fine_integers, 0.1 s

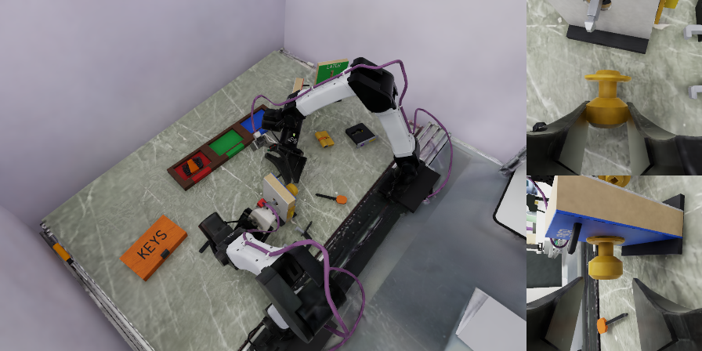R 248 -14 77, -42 86 -29, 51 -4 -86, 55. L 223 167 41, 14 -80 -58, -99 -7 -14, 40. Camera -47 446 939, 36 -41 -84, -75 -67 0
24802,-1407,7701,-16764,-8210,15,5516,22279,16720,4130,16932,-17034,10123,3967

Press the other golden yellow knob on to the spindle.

24797,-1406,7689,-16762,-8205,21,5498,24408,16331,5837,15409,-19454,11517,0
